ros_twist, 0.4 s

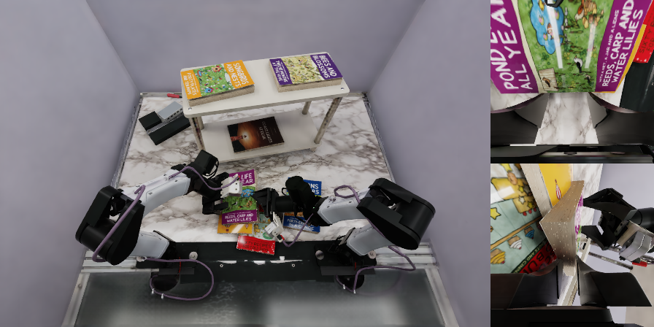R 192 -2 58, 6 90 -43, 5 43 90, 26. L 188 127 30, -6 -58 -81, -100 -1 8, 80. Camera -110 43 851, 49 -1 -87, -1 -100 0

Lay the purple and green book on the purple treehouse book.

right_twist: {linear: {x: 0.000, y: -0.013, z: 0.060}, angular: {x: 0.09, y: -0.01, z: 0.00}}
right_gripper: {position: 0.000}
left_twist: {linear: {x: 0.005, y: 0.093, z: 0.064}, angular: {x: -0.04, y: -0.01, z: -0.03}}
left_gripper: {position: 0.080}
